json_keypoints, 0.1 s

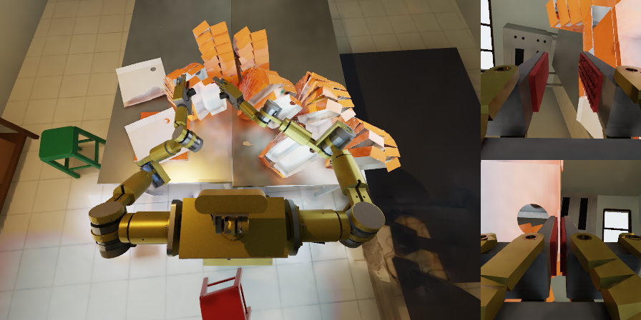R 701 96 360, 78 61 -17, 12 12 99, 2. L 654 232 416, 95 8 -31, -29 -21 -93, 28. Camera -14 -15 1218, 32 -1 -95, -1 -100 0
{"right": {"points": [607.3, 23.5, 380.3, 699.4, 94.8, 349.3, 701.9, 97.6, 371.0]}, "left": {"points": [540.3, 221.7, 453.9, 646.9, 226.9, 394.0, 660.8, 236.8, 438.8]}}

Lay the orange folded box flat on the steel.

{"right": {"points": [607.3, 23.6, 380.3, 699.5, 95.0, 350.3, 701.8, 97.5, 370.0]}, "left": {"points": [509.1, 197.2, 430.1, 615.4, 196.4, 369.6, 630.3, 201.8, 414.4]}}
